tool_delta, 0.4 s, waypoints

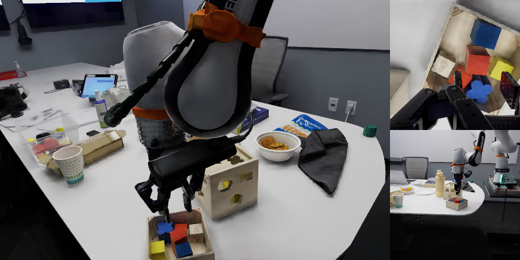R -63 355 384, 1 100 0, -85 1 -53, 45. Camera 481, -3 42 91, 100 8 0

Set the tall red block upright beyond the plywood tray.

R495507548499499512499
